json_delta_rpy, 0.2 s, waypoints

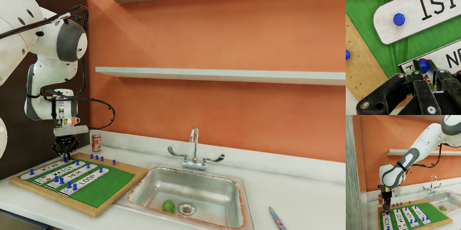R 543 365 155, 0 0 -100, -89 45 0, 12. Camera -78 -368 532, 95 28 -16, 29 -96 5

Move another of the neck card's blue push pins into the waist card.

{"arm": {"position": {"x": -2.3, "y": -0.2, "z": 5.7}, "rotation": {"roll": 0.1, "pitch": 0.1, "yaw": 0.0}, "grip": 0.00}}
